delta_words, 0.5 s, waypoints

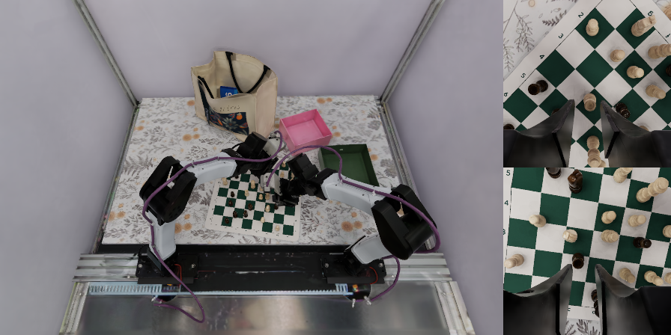R 73 903 390, -67 74 4, -1 -6 100, 27. L 33 905 520, 53 74 41, 61 1 -80, 28. Camera 964, -2 86 50, 100 2 0

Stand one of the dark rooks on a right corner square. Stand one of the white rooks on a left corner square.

R left 5 down 4 near 4 tipnear 1 open 1 L right 1 down 5 near 3 tipaway 0 open 1
